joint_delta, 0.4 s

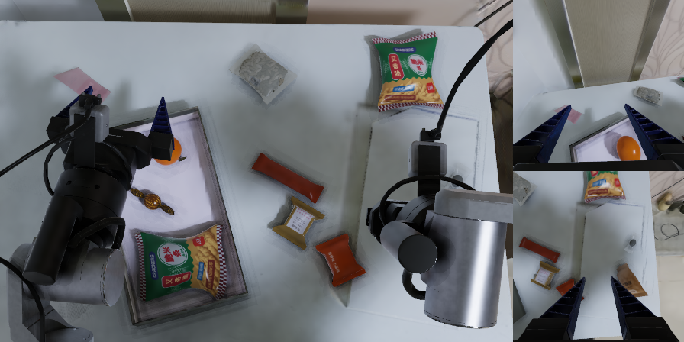R joints -83 -66 76 -128 -64 78 0, 372 -165 80, 39 -2 -92, -6 -100 0, 50. L joints -9 9 6 -115 17 43 99, 534 232 107, 95 -12 -28, -13 -99 -3, 103. Camera 189 38 913, 28 0 -96, 2 -100 0

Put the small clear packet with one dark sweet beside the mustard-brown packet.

R501479487574460501508498
